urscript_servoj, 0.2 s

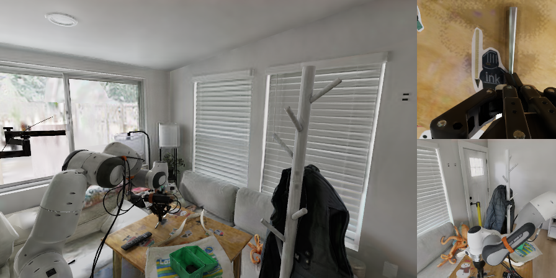R joints 6 19 20 -108 -8 125 -9, 564 251 13, -2 -2 -100, -62 78 0, 4. Camera -54 -728 668, 71 69 -15, 70 -71 3
servoj([0.1010, 0.3269, 0.3429, -1.8909, -0.1344, 2.1862, -0.1570])
rq_move(242)

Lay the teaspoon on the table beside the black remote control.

servoj([0.0987, 0.3194, 0.3453, -1.9170, -0.1335, 2.2217, -0.1634])
rq_move(254)
